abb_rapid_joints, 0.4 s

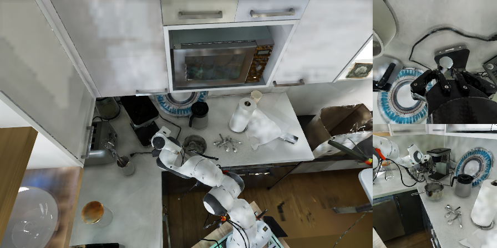R joints 3 31 8 -85 -33 143 51, 817 100 136, 53 -18 -83, 34 94 2, 32. Camera 115 309 1439, 45 -28 -85, -53 -85 0
MoveAbsJ [3.4,31.4,7.9,-85.2,-33.4,143.3,51.2], vmax, fine, tool0;
g_MoveTo 31.8;

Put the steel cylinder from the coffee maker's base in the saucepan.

MoveAbsJ [-16.5,23.1,23.1,-94.3,-8.8,140.7,14.7], vmax, fine, tool0;
g_MoveTo 0.2;
